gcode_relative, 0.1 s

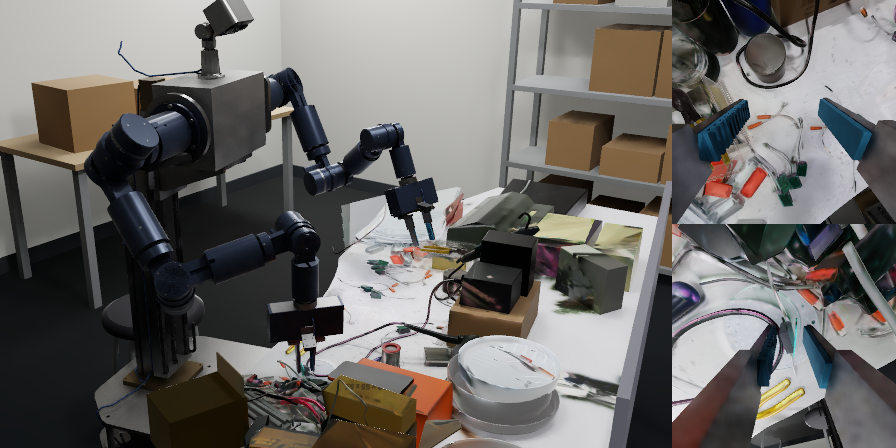R 398 -356 27, -4 8 -100, -83 -56 -1, 24. L 523 218 137, 35 -18 -92, -44 -90 0, 63. Camera 950 -1678 884, -32 88 -34, 94 34 0

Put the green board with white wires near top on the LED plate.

T1 G91 G1 X2.2 Y1.1 Z14.5 A0.1 B-0.1 C-0.3 S22.9
T2 G91 G1 X0.0 Y0.0 Z0.0 A0.0 B0.0 C0.0 S62.7
